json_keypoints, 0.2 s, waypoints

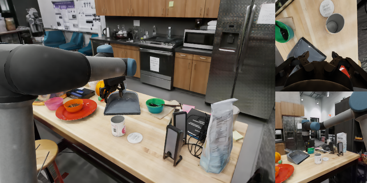R 582 224 139, 9 -1 -100, -91 40 -9, 85. Camera -133 -322 611, 79 43 -44, 46 -88 -4
{"arm": {"points": [571.6, 224.9, 258.2, 630.0, 202.7, 143.1, 534.6, 244.8, 134.2]}}

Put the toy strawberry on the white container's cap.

{"arm": {"points": [617.4, 329.6, 255.1, 670.2, 286.8, 143.1, 598.3, 362.1, 129.7]}}
